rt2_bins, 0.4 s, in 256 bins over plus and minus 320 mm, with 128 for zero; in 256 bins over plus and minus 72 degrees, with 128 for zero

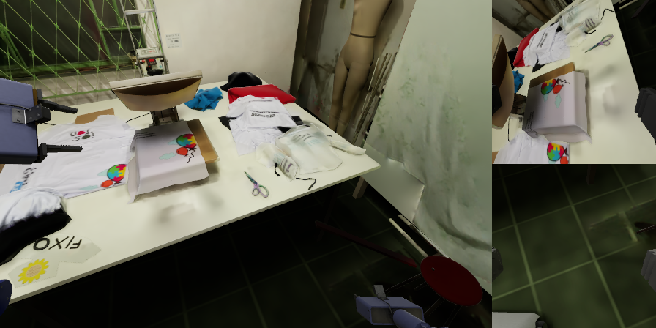R 489 -414 -102, 61 1 -80, 0 -100 -1, 82. L 594 369 499, 62 -56 -55, -77 -27 -58, 82. Base. Head 0 40. Camera 171 -1 759, 77 1 -64, 0 -100 0

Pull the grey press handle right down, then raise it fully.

0 128 128 128 128 128 128 0 128 128 128 128 128 128 0 136 127 126 128 128
